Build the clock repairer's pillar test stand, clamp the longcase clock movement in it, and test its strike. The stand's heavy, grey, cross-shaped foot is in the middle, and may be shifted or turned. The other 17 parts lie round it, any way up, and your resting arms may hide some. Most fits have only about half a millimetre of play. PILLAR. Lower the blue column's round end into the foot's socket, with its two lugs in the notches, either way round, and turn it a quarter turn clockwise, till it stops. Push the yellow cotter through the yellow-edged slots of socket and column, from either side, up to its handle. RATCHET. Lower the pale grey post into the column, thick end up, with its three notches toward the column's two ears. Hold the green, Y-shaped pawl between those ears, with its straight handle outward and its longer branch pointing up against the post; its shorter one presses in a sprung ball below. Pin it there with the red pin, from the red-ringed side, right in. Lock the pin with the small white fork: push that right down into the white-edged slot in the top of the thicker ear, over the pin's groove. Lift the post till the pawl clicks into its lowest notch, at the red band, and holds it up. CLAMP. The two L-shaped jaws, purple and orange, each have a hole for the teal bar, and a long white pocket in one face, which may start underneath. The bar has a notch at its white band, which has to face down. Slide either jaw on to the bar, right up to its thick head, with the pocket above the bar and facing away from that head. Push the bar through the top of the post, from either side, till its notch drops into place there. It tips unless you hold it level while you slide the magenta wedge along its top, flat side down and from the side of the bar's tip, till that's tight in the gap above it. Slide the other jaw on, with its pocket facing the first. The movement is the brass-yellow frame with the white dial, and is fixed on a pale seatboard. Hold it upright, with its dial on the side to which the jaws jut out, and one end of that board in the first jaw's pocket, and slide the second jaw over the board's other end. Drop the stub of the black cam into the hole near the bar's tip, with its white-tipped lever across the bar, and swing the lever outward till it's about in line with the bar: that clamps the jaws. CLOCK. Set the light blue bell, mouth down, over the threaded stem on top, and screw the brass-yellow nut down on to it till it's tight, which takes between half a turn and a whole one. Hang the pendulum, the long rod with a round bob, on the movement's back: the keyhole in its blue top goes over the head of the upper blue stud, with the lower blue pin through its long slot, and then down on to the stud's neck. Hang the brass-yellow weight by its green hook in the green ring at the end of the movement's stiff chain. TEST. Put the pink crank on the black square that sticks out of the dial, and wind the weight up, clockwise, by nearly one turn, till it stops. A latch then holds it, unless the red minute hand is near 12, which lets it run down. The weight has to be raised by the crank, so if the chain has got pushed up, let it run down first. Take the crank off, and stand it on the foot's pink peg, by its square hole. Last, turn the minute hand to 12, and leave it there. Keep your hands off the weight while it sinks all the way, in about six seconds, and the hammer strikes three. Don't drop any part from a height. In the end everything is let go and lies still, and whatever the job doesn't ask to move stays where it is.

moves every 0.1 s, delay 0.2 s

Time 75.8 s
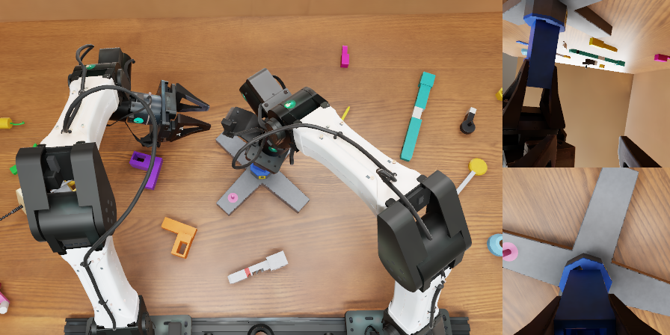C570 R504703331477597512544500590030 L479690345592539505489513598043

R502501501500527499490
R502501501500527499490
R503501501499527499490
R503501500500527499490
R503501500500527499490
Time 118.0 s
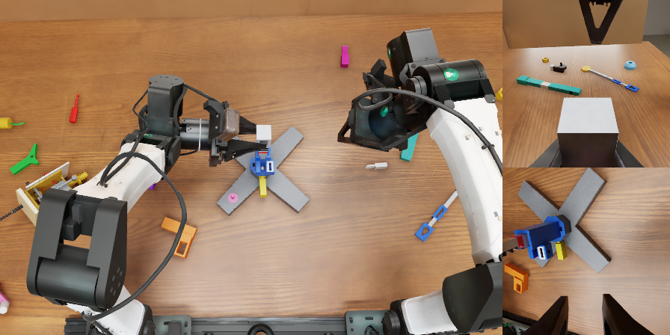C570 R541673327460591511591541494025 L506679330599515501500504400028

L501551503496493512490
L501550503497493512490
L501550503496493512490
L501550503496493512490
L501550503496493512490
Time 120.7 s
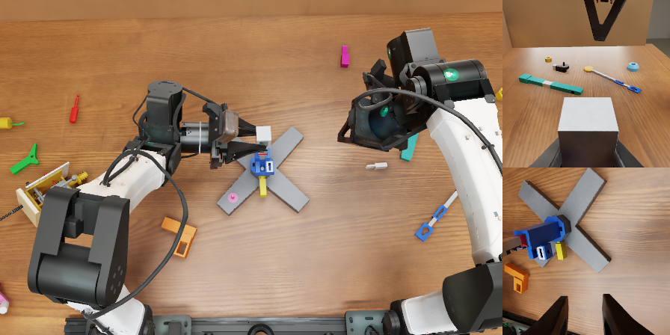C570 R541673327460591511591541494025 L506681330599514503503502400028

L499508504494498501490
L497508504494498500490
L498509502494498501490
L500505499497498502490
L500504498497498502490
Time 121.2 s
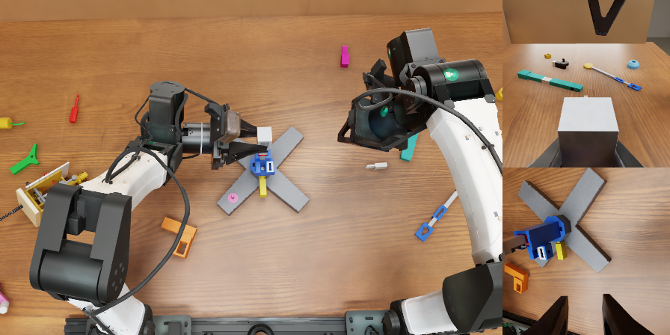C570 R541673327460591511591541494025 L507683331599514503503500400028

L499504499497498502490
L498504499497498502490
L498504499497498502490
L499503499
L499503499
L499503500
L499503500
L499503500
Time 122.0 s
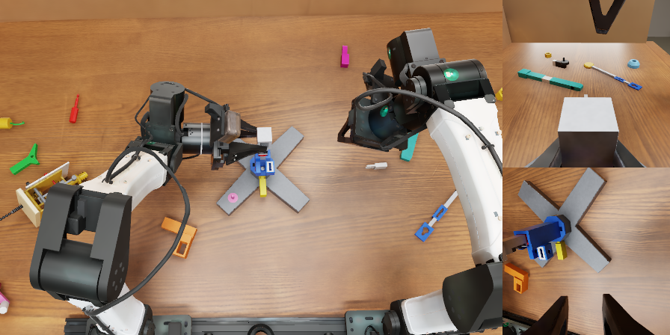C570 R541673327460591511591541494025 L507683331599515504504500400028

L500503500
L500503499
L500503500
L500503500
L500502500
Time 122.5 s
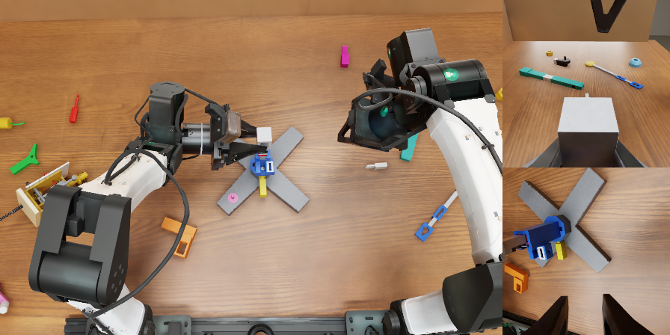C570 R541673327460591511591541494025 L507683331599516504504500400028

L499504500499500499490
L498505500501499499490
L497505499501500498490
L497503499501500497490
L497503499501501496490
L496505499500502496490
L499507497501503498490
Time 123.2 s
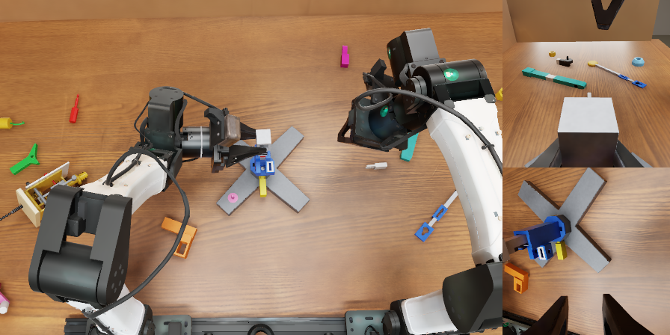C570 R541673327460591511591541494025 L506684330599515507506502400028

L501508496501503499490
L502507496502504501490
L503507496503504502490
L504506497504504502490
L504503497503504502490
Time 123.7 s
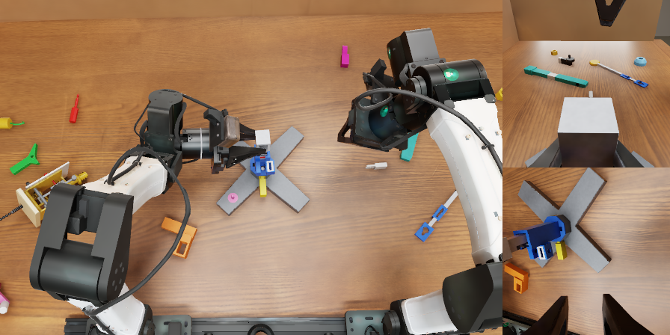C570 R541673327460591511591541494025 L506686331598516508508502400028

L503503499502503501490
L503502500501503501490
L502500501500503499490
L501499502500503497490
L500499503499503496490
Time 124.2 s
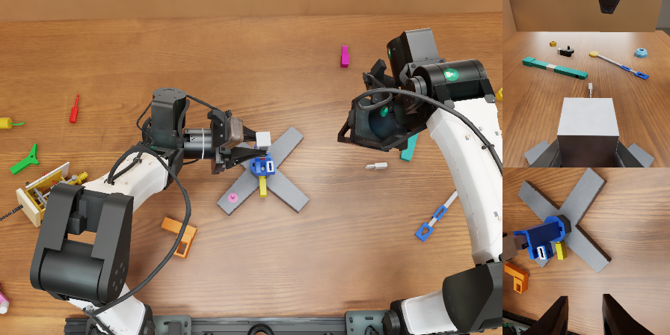C570 R541673327460591511591541494025 L506688331598520507507501400028

L499499503497503495490
L499497501497503494490
L499495501498503493490
L500494498500504494490
L501494497501505496490
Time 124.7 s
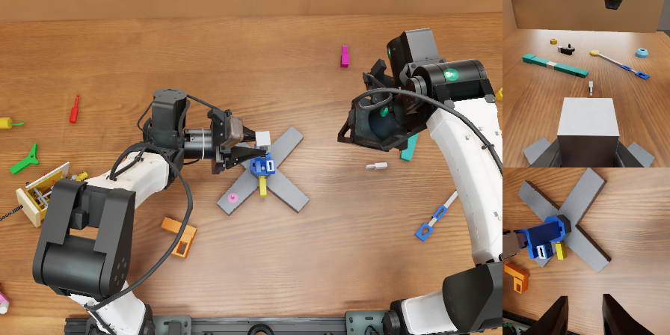C570 R541673327460591511591541494025 L506689331598519508508499400028

L502494495503505497490
L503494495505505497490
L503493495504505497490
L503493496504505497490
L502492496504505497490
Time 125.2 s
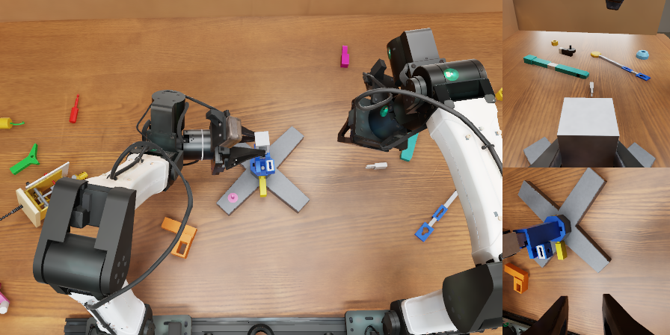C570 R541673327460591511591541494025 L506690331598518508509499400028

L502492497504505497490
L502492497504504497490
L502492497503504497490
L502492497503504497490
L502492498503504497490
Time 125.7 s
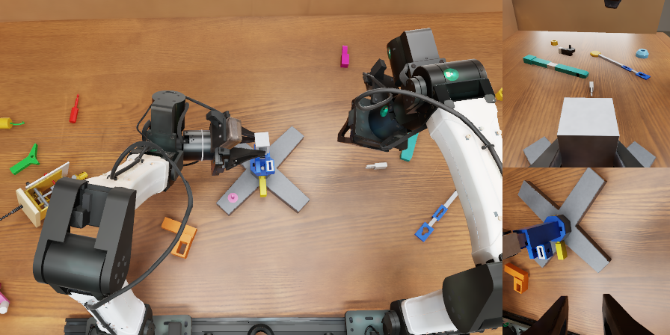C570 R541673327460591511591541494025 L506690331598519508508499400028

L501492498503504497490
L502492498503504497490
L502492498502504497490
L501493498501503497490
L501494499501503498490
L501494498500503498490
L501494499501502498490
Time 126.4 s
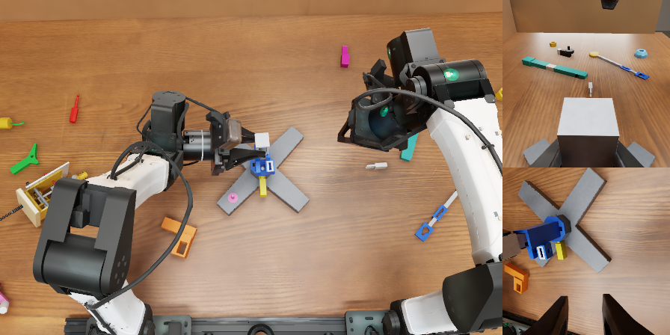C570 R541673327460591511591541494025 L506689331598518507507501400028

L501494498501502498490
L501495498
L501495498
L501495498
L501495498
L501496499
L501496499
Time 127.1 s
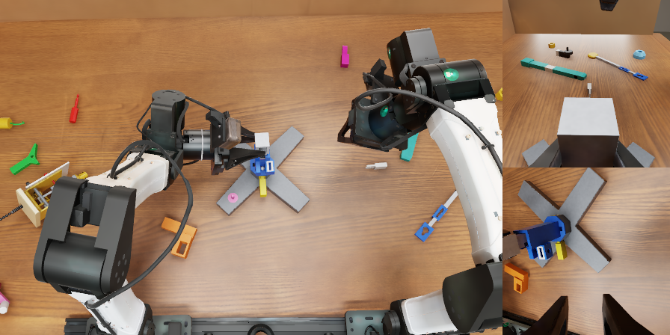C570 R541673327460591511591541494025 L506689331598517506506500400028

L501496499
L501497499
L501497499
L501497499
L501497499
L501497499
L501498499
L501498499
hold
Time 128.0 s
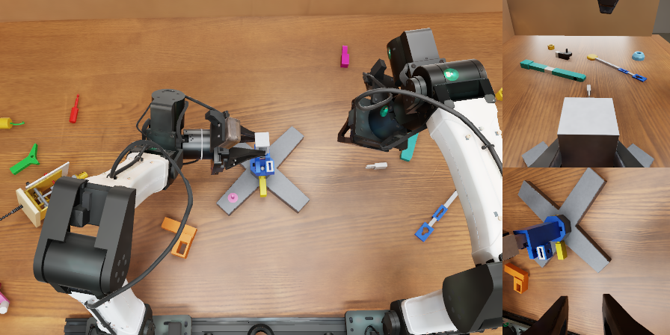C570 R541673327460591511591541494025 L506689331598517506506501400028

hold
hold
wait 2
L498504500500499499490
L496508501
L495514500499497500490
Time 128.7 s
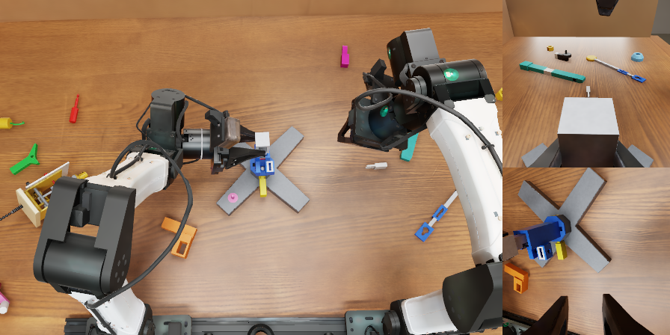C570 R541673327460591511591541494025 L506688331599516505505501400028

L495521500498495502490
L497522499498495505490
L498523499497496507490
L499524499498496508490
L500524499499495509490
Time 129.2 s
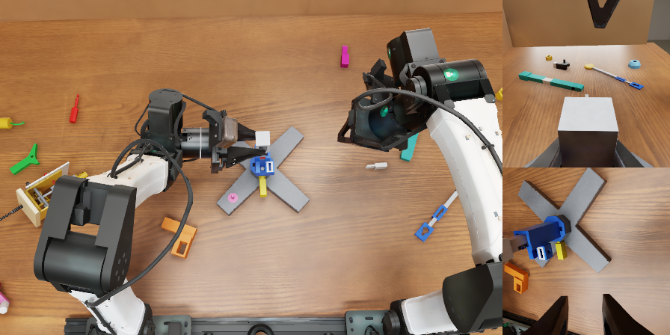C570 R541673327460591511591541494025 L506686330599512503503503400028

L500525499498494509490
L500526500497493510490
L500527500496494510490
L500527501495494510490
L499527502494493509490
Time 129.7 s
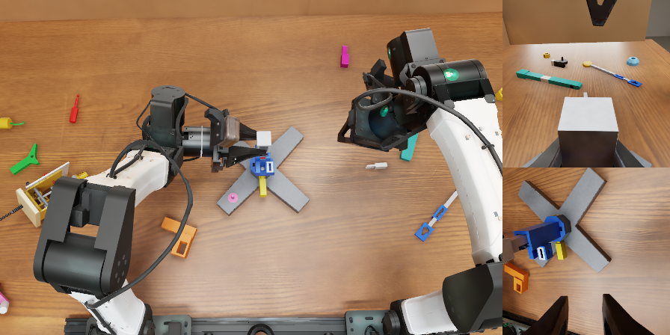C570 R541673327460591511591541494025 L506686330599514502502503400028

L497527504493493508490
L496527504492493507490
L495526505492493506490
L495527505491493505490
L494527505490493504490
L494528503492493504490
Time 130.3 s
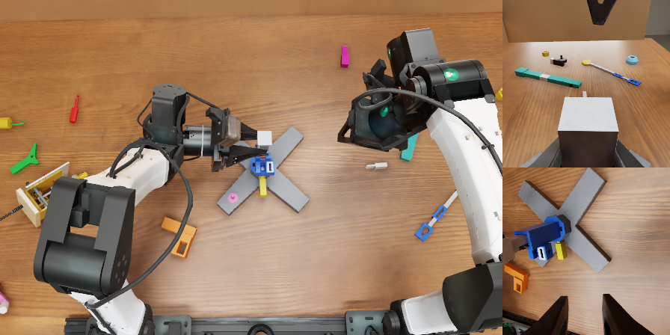C570 R541673327460591511591541494025 L507686330599515502502502400028

L495529501494493506490
L497529500495493507490
L498529499496494508490
L498529499496494508490
L498529499497494508490
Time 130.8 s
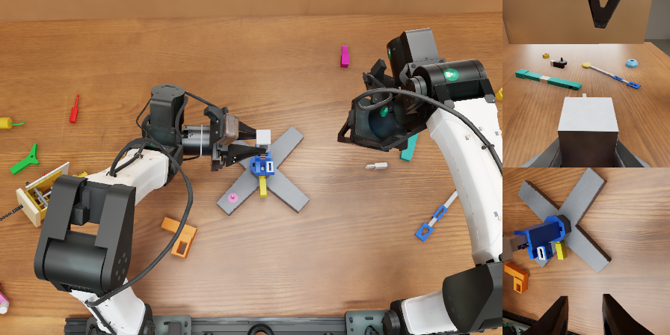C570 R541673327460591511591541494025 L506686331599513502502501400028

L498528500496493508490
L498528500496493508490
L498528500496493508490
L498528500496493508490
L498528501496493508490
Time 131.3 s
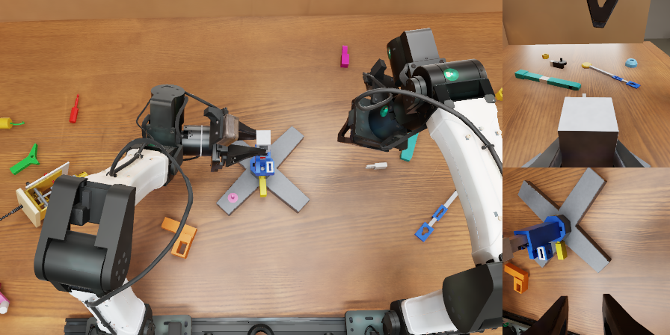C570 R541673327460591511591541494025 L506686330599513502501501400028

L498525501495494507490
L498524501495494506490
L498524501495494506490
L498525501495494506490
L498524501495494506490
L498525501494494506490
L498525501494494506490
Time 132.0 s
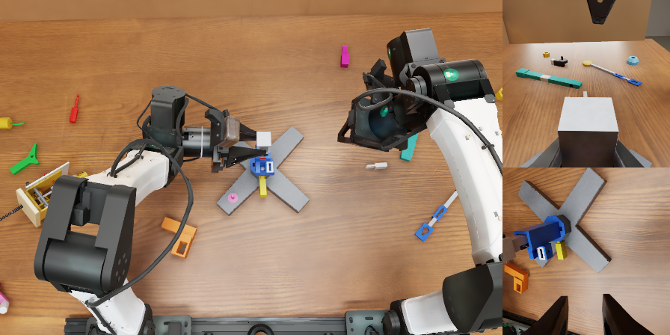C570 R541673327460591511591541494025 L506687330599514502502503400028

L498524501494494506490
L498524501494494506490
L498524501495494506490
L500500500500500500490
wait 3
L499501501500499499490
L497502502499498498490
L496504502498498497490
L495505502498498497490
L496507502499499498490
L497509501
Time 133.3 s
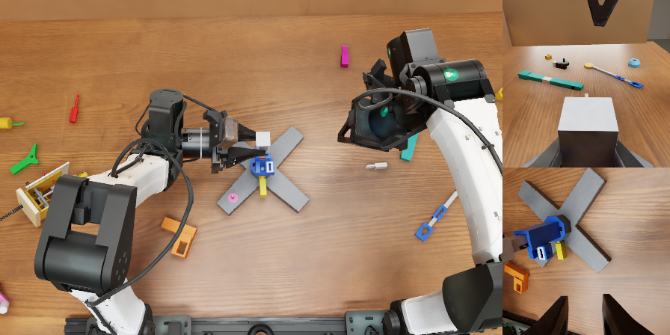C570 R541673327460591511591541494025 L506686330599511504503503400028

L499510500500499500490
L501511500500499502490
L502513500501499504490
L503512500502499505490
L503514501502498505490
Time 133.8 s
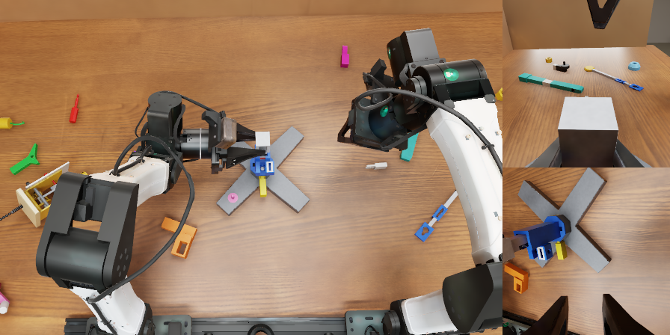C570 R541673327460591511591541494025 L506686330599510503503503400028

L503515501501498506490
L503515502500497506490
L503515503499497505490
L502515504498497504490
L501514505497496503490
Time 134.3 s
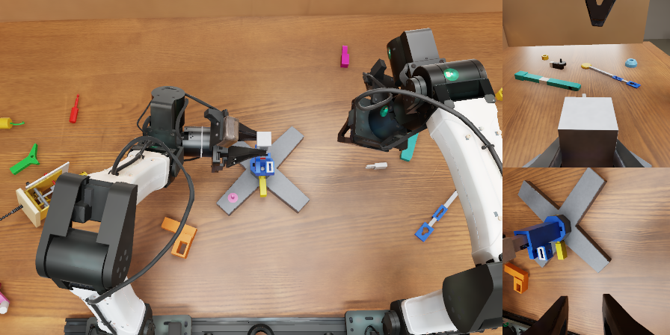C570 R541673327460591511591541494025 L507686330599512501501503400028

L500515506497496503490
L499516506495496502490
L498515506495496501490
L497516506494496500490
L498516505495496502490
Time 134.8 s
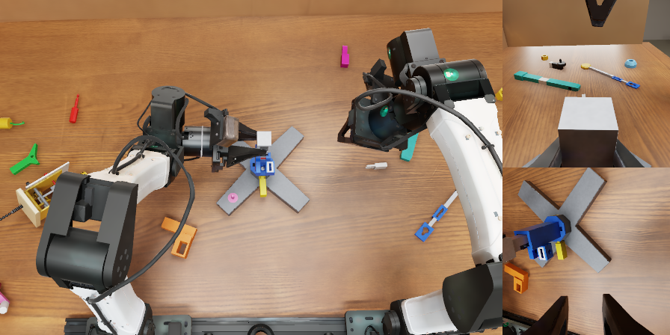C570 R541673327460591511591541494025 L507686330599511501501502400028

L498516504496496503490
L499516503498496504490
L500515502500496504490
L500515502500496504490
L500515502499496504490
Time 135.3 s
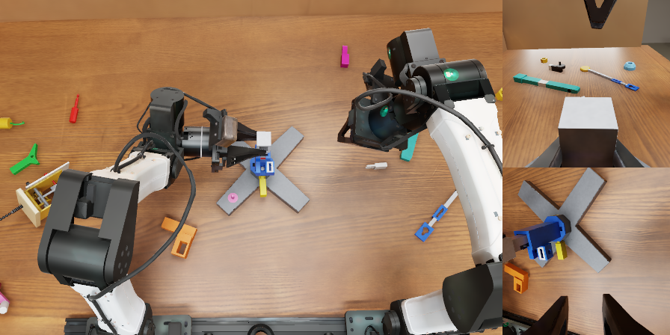C570 R541673327460591511591541494025 L506686330600510500500502400028

L500515502499496504490
L500515502499496504490
L500515502499496504490
L500515502499496504490
L500515502499496504490
L500515502499496504490
L500515502499496504490
L500515502499496504490
L500515502499496504490
L500515502499496504490
L500515502499496504490
L499508502500496501490
L498502502500497499490
L496504502498496498490
L495504502498496498490
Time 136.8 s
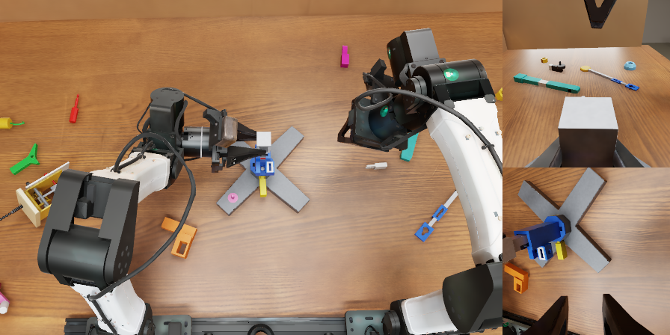C570 R541673327460591511591541494025 L506687330600510501500502400028

L495507502498497498490
L495509501498498499490
L498510500498499501490
L499511499498499503490
L500510499499499504490
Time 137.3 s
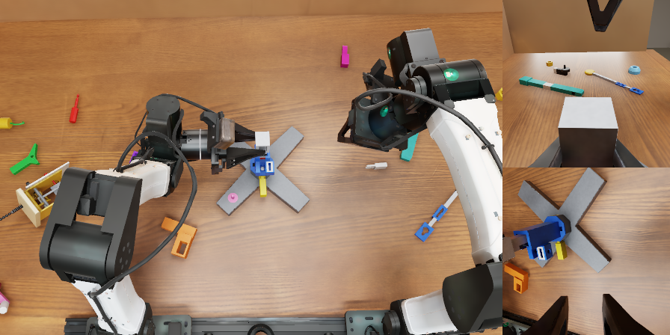C570 R541673327460591511591541494025 L506686330600507504504503400028

L501511499500498505490
L501512499500497505490
L501513500499497505490
L501513500498497505490
L501513501496497505490
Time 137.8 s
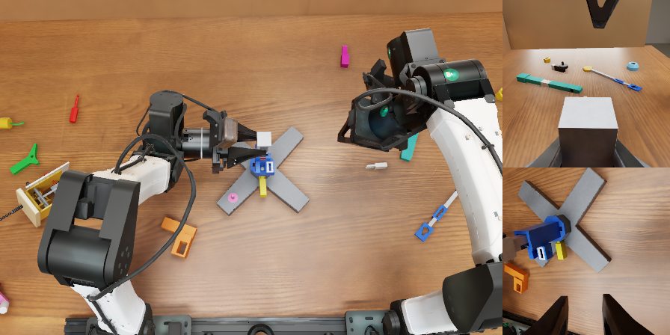C570 R541673327460591511591541494025 L507687330599510503502502400028

L500513503496496504490
L499512504495496503490
L498513504494496502490
L497513505493496501490
L496514505491496500490
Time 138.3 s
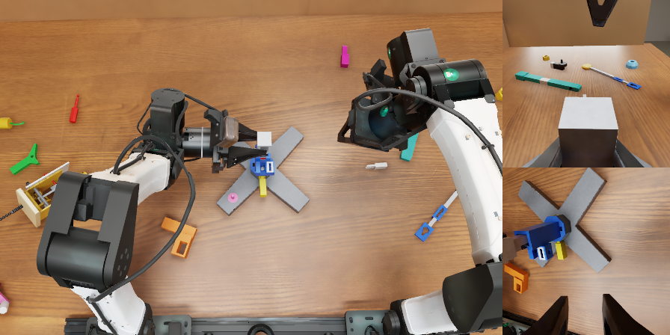C570 R541673327460591511591541494025 L507687330599511502502502400028

L495514505491496499490
L496514504492496500490
L497514503494496502490
L499514501495496503490
L499514500497496503490
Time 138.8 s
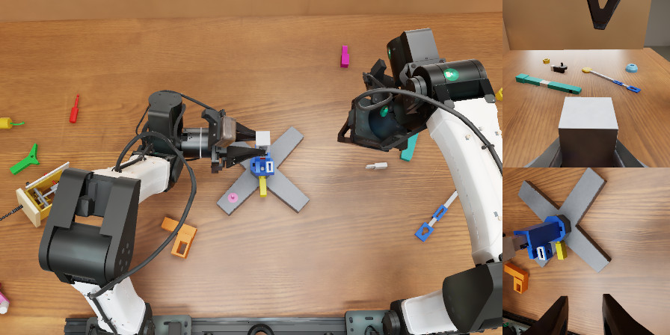C570 R541673327460591511591541494025 L506687331600508502502501400028

L499513501497496503490
L499513501497496503490
L499513501497496503490
L499513501497496503490
L499513501497496503490
L499513501497496503490
L499511501497497503490
L499509501497497502490
L499508501497497502490
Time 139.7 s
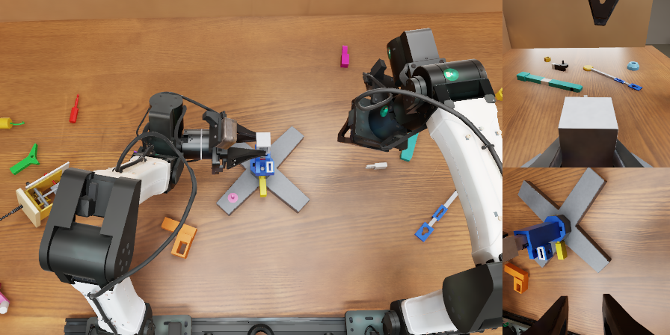C570 R541673327460591511591541494025 L506688330600509503503502400028

L498508501496497502490
L498508501496498502490
L498508501497497502490
L498507501497497502490
L498507501497497501490
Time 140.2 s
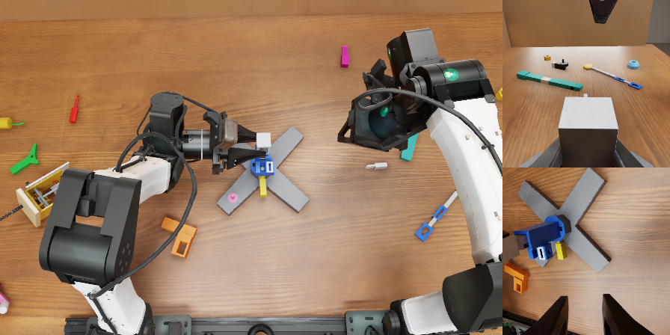C570 R541673327460591511591541494025 L506688330599510503503502400028

L498507501497497501490
L498508501496497502490
L498508501495498502490
L498507501496498502490
L498507501497498501490
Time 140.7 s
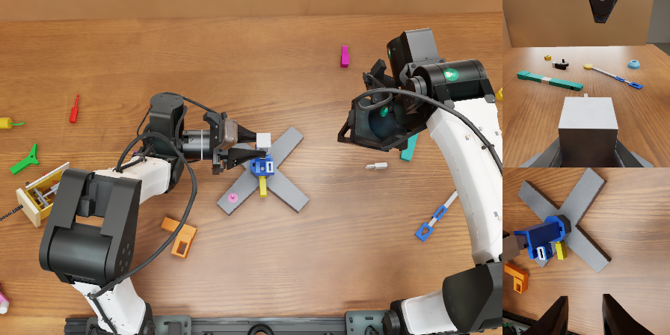C570 R541673327460591511591541494025 L506688330599510503503502400028

L498507501497497501490
L498507501496497501490
L498508501495498501490
L498507501496498501490
L498507501496498501490
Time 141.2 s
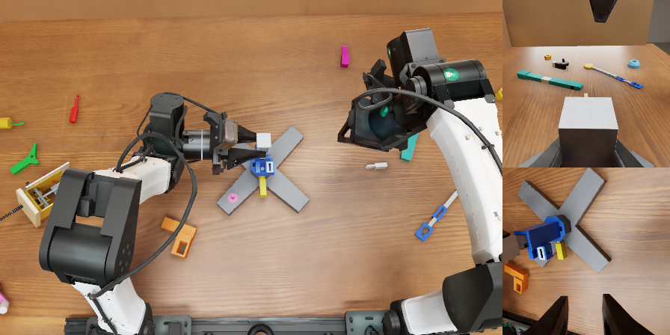C570 R541673327460591511591541494025 L506688330599510503503502400028

L497504502498499499490
L496502502500499498490
L495504502499500497490
L494505502499500496490
L495507501
L496509501500500499490
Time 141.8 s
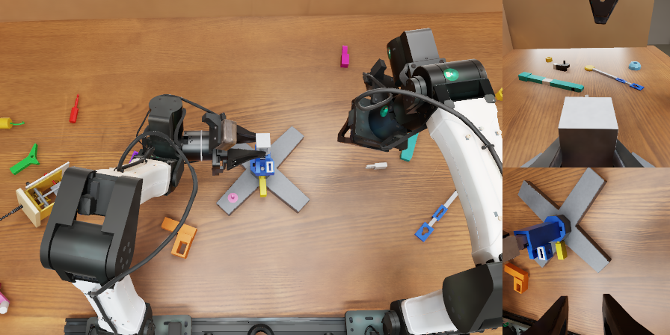C570 R541673327460591511591541494025 L506688330600508504504503400028

L498510500
L500511500501500502490
L501512500501500503490
L502512500502500504490
L502509500502500504490
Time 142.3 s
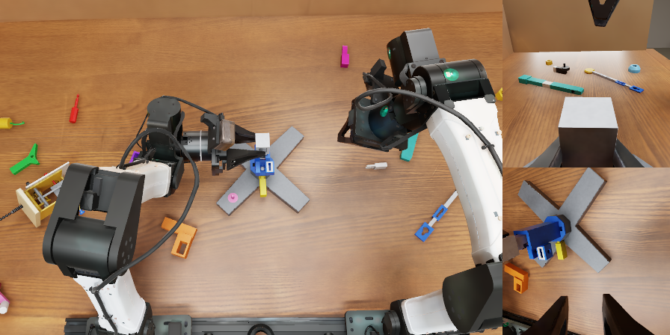C570 R541673327460591511591541494025 L506689330600507504503502400028

L502508501502499504490
L501507502501499503490
L501507503500499503490
L500507504499498502490
L499506505498498501490
